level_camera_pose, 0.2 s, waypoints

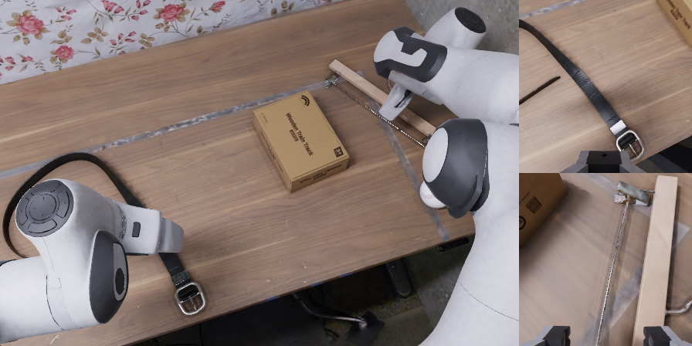R 313 961 682, -28 96 5, 51 11 85, 47. L -215 794 273, 10 97 20, 99 -9 -10, 0. Camera 1042, 0 89 45, 100 0 0
R578740420472596505551511585047 L446699318510597520599491490000

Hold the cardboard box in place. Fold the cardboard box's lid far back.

R576740419465594505546512588048 L451700323513596523598491484000
